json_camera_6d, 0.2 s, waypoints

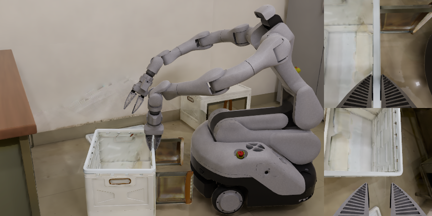R -200 9 2050, -51 86 1, -84 -49 -23, 48. L -50 218 1833, -5 82 56, 100 2 7, 17. Base. Camera 1133, 0 -94 -34
{"right": {"position": [-0.200, 0.009, 2.050], "rotation": [0.195, 0.129, -0.972, -0.840, -0.490, -0.233], "gripper": 0.048}, "left": {"position": [-0.050, 0.218, 1.833], "rotation": [-0.044, -0.566, 0.823, 0.998, 0.019, 0.067], "gripper": 0.017}, "base": [0.000, 0.000, 0.000]}

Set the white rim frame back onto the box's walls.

{"right": {"position": [-0.200, 0.008, 2.051], "rotation": [0.195, 0.131, -0.972, -0.840, -0.490, -0.235], "gripper": 0.050}, "left": {"position": [-0.050, 0.218, 1.835], "rotation": [-0.049, -0.562, 0.826, 0.998, 0.005, 0.063], "gripper": 0.005}, "base": [0.000, 0.000, 0.001]}
